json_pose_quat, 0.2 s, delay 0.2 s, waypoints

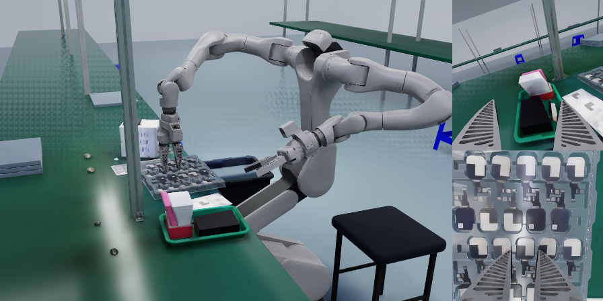R 531 -212 51, 0 0 -100, 100 7 0, 48. L 368 265 197, 94 1 -34, -9 -95 -29, 119. Camera 958 1625 811, -32 -88 -34, -94 34 0
{"right": {"position": [0.531, -0.212, 0.051], "rotation": [0.001, -0.681, -0.732, -0.002], "gripper": 0.048}, "left": {"position": [0.368, 0.265, 0.197], "rotation": [0.093, -0.810, 0.122, -0.566], "gripper": 0.119}}

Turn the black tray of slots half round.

{"right": {"position": [0.532, -0.211, 0.051], "rotation": [0.001, -0.667, -0.745, -0.001], "gripper": 0.037}}
